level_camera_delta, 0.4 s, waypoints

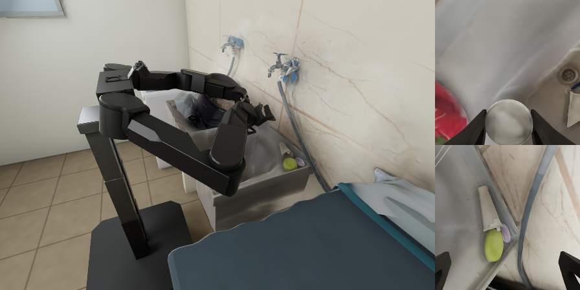R 196 437 790, 71 56 42, 68 -70 -21, 99. L 170 572 1059, 29 95 -4, -39 9 -92, 40. Camera 855, 0 56 83, 100 0 0

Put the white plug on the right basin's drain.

R500500500500500500500 L504486507498498497496
